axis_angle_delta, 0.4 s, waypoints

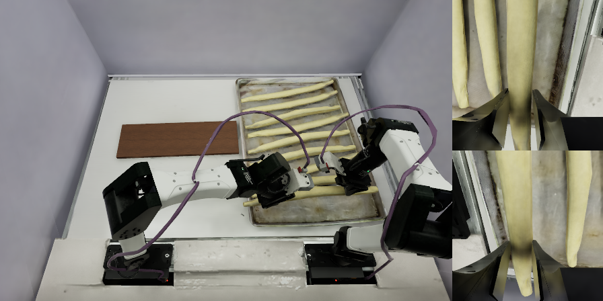R 178 -330 117, -17 31 -93, 98 -2 -19, 26. L 158 -114 97, 10 -64 -77, -98 -18 3, 27. Camera -109 45 859, 50 -1 -87, -1 -100 1

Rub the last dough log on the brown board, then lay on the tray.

right position: 2.6 -2.9 -2.2; rotation: -0.26 -0.64 0.73 13.0; gripper: 2.0
left position: 0.3 -2.7 0.2; rotation: -0.43 -0.10 0.90 7.4; gripper: 1.9
